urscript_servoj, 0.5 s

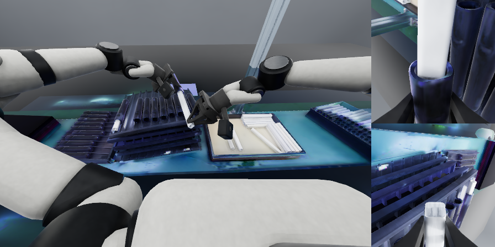R joints -77 59 -74 -123 -31 -41 -20, 339 40 319, -5 73 -68, -20 66 72, 17. L joints 41 134 71 -108 18 -40 -30, 529 98 330, 32 -64 -70, -19 68 -70, 29. Torso joints 685. Base. Camera 62 59 597, 69 0 -72, 0 -100 0
servoj([-1.3429, 1.0337, -1.2984, -2.1537, -0.5425, -0.7150, -0.3546]) # right
rq_move(208) # right
servoj([0.7210, 2.3440, 1.2417, -1.8923, 0.3214, -0.6904, -0.5153]) # left
rq_move(172) # left
set_torso([0.685])
set_base([0.000, 0.000, 0.0000])

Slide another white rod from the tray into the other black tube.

servoj([-1.3659, 1.0199, -1.2855, -2.1165, -0.4839, -0.7547, -0.4005]) # right
rq_move(252) # right
rq_move(207) # left
set_base([0.000, 0.000, 0.0003])
